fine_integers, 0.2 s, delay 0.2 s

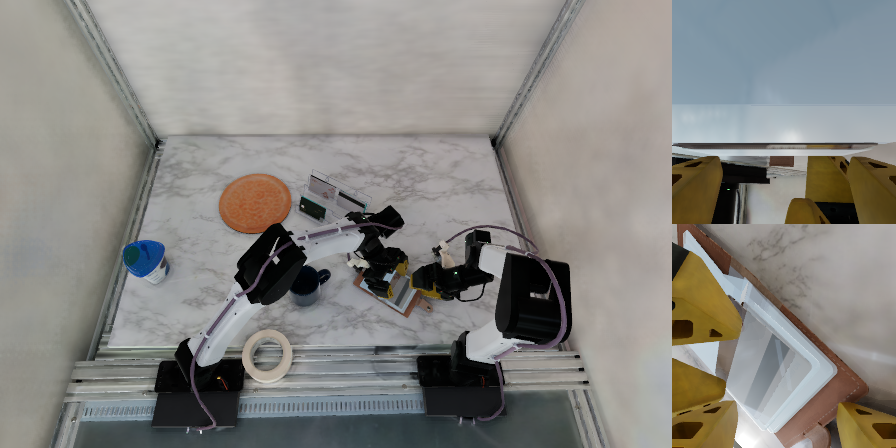R 206 -231 29, 7 66 -75, -8 -74 -67, 49. L 219 -175 28, -34 -52 -78, 83 -55 1, 64. Camera -160 16 970, 51 -3 -86, -2 -100 2
20599,-23104,2852,-24094,1265,-536,4935,21872,-17461,2837,23798,12714,-8255,6355

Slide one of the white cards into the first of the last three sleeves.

20411,-23269,2662,-24232,1155,-435,5030,22081,-16154,3582,23934,12914,-8115,6244
